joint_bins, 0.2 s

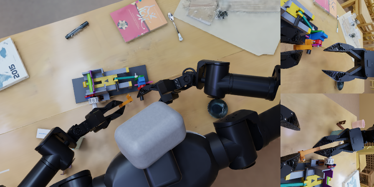R joints -17 -69 50 -137 -31 24 33, 245 -37 159, 0 80 -61, 100 0 0, 55. L joints 7 67 -35 -136 24 18 -20, 269 42 139, 23 -81 -53, -97 -21 -10, 11. Camera 96 24 1403, 15 -6 -99, -35 -94 0

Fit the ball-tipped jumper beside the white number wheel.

128 128 128 128 128 128 128 151 152 101 132 141 117 103 153 0
